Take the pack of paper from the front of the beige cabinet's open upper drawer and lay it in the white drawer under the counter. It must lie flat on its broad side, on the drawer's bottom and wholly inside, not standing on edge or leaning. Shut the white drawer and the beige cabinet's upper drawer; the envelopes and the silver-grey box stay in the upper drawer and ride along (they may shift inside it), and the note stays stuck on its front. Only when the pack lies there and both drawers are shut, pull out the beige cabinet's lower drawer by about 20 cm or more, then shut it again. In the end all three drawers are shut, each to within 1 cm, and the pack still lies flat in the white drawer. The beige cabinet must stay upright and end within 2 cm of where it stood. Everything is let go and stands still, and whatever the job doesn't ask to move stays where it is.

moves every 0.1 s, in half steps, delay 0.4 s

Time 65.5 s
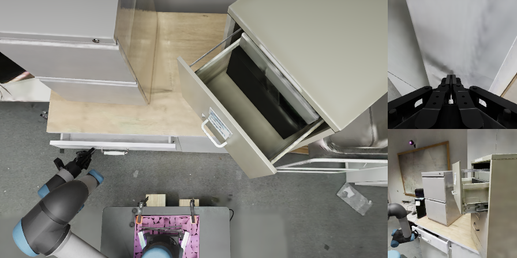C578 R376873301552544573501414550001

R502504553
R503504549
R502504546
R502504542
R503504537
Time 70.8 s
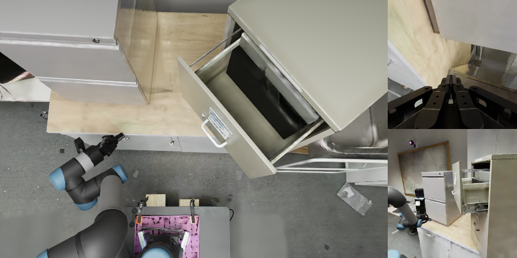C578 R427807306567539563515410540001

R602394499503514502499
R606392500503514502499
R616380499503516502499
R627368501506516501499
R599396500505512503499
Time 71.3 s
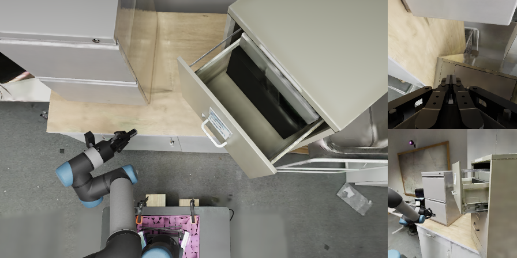C578 R444790306571538558519409536001

R602392502506514501499
R605388501505514503499
R616376503505516503499
R626364502505516503499
R599392503503512502499
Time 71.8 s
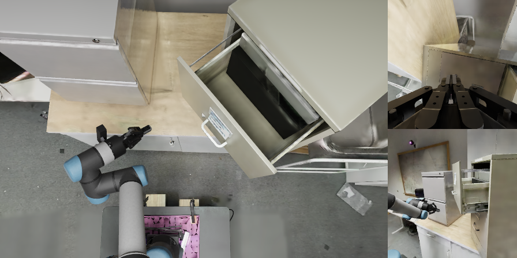C578 R460773306575538554523408533001

R602390502504514500499
R603390500506514501499
R610380500506514501499
R605388501506514501499
R593398501503512502499
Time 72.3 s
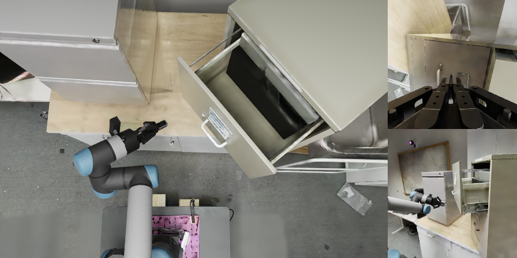C578 R476755306579538549526408529001

R567428502503508502499
R544454501
R525474501
R513486501
R506494501
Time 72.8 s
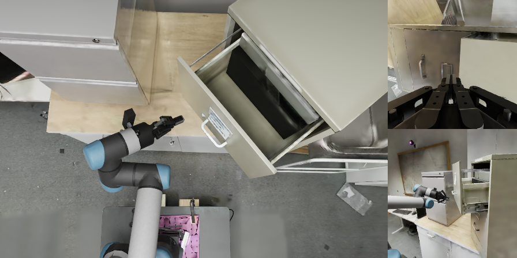C578 R491739306582537544529407524001

R502496501
hold
hold
hold
hold
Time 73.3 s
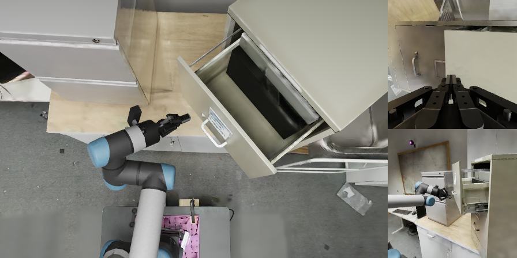C578 R495735307582537543530407523001

R507502507
R518502513
R527502521
R525502520
R522502518
R517502515
R516502512
R514502511
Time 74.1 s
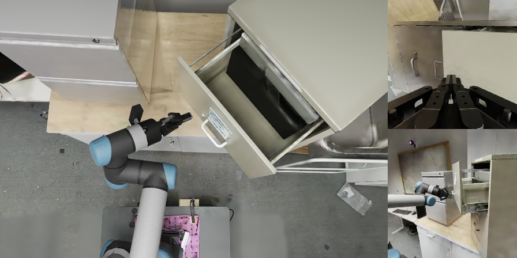C578 R497735308582537543530407523001

R514502511
R514502511
R517502515
R520502517
R525502520
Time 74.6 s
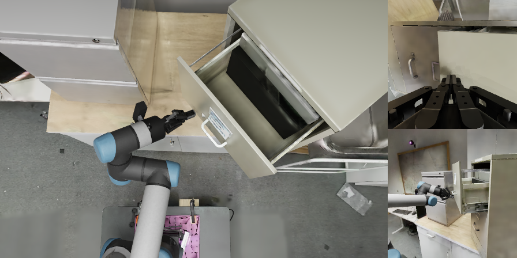C578 R499735310582537543530407523001

R528502522
R531502526
R536502529
R538502530
R541502532
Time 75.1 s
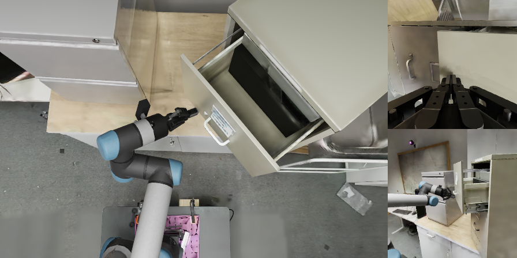C578 R502735312582537543530407523001

R541502532
R543502534
R543502534
R534502528
R534502528
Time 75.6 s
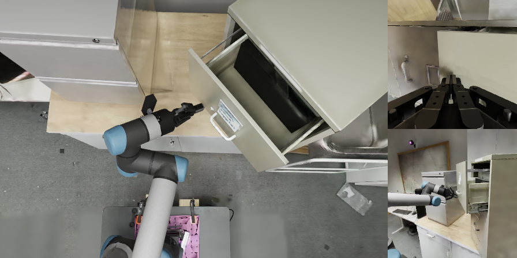C578 R506735315582537543530407523001

R534502528
R536502529
R539502531
R541502532
R541502532
